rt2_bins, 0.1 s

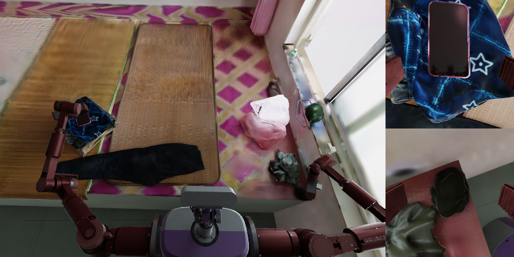R 281 -665 113, -13 -36 -92, -94 34 0, 92. L 673 753 263, 40 22 -89, 47 -88 -1, 92. Camera -2 55 1310, 50 -1 -87, 1 -100 2

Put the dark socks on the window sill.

0 128 128 128 128 128 128 0 121 124 134 128 128 128 0
